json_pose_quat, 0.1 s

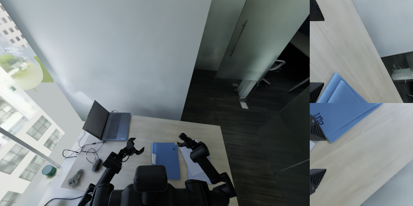R 488 -291 93, 53 27 -80, 71 -66 24, 54. L 476 88 104, 68 -51 -53, -69 -69 -21, 108. Camera -80 -13 1254, 67 -3 -74, -4 -100 1
{"right": {"position": [0.488, -0.291, 0.093], "rotation": [0.009, -0.855, -0.410, -0.317], "gripper": 0.054}, "left": {"position": [0.476, 0.088, 0.104], "rotation": [0.095, 0.788, -0.379, 0.476], "gripper": 0.108}}

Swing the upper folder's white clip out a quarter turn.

{"right": {"position": [0.468, -0.282, 0.082], "rotation": [-0.002, -0.840, -0.462, -0.285], "gripper": 0.043}, "left": {"position": [0.456, 0.064, 0.097], "rotation": [0.100, 0.776, -0.432, 0.449]}}
